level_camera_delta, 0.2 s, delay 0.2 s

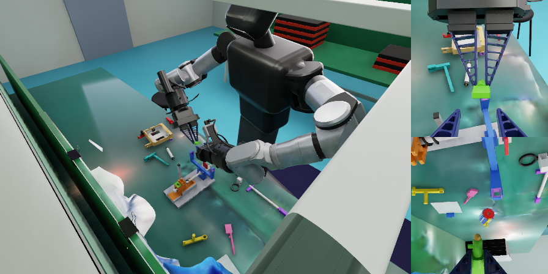R -46 633 702, 35 73 -59, 86 0 51, 13. L -17 608 649, -48 39 78, 85 0 52, 36. Camera 871, 0 65 76, 100 0 0

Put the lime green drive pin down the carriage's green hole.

R500500500500500500487 L491508518500502499501
